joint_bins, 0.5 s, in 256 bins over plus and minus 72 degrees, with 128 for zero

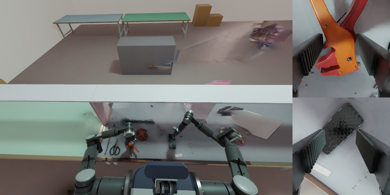R joints -30 69 36 -98 61 107 18, 452 -178 131, 10 10 -99, 69 -73 -1, 45. L joints -136 -68 165 -111 -57 104 69, 378 255 52, -12 6 -99, -48 87 12, 49. Camera -41 52 1238, 67 5 -74, 4 -100 -3

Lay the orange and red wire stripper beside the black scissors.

128 128 128 128 128 128 128 156 127 141 128 128 129 114 190 21
